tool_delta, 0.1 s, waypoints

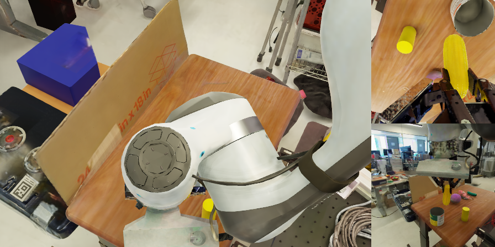R -36 656 363, -2 92 39, -100 1 -7, 28. Camera 797, 0 78 63, 100 0 0

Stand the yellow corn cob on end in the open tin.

R517520488502481505472
